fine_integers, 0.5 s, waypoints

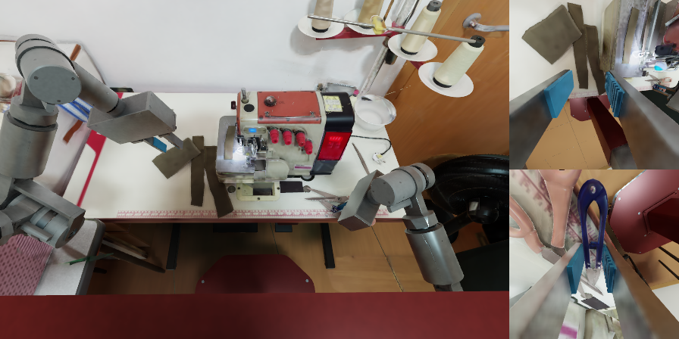R 307 -258 14, 13 17 -98, -82 57 -1, 20. L 415 209 210, 14 -30 -94, 1 -95 30, 38. Base. Head 0 60. Camera 61 -1 709, 49 0 -87, -1 -100 0
30712,-25796,1415,-13744,26087,1310,2037,41506,20938,20987,28292,474,2035,3840,0,0,0,-1,10463

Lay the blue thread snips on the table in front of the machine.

30260,-26027,2490,-13775,26182,1306,1485,41509,20945,20987,28293,475,2037,3737,0,0,0,0,10439
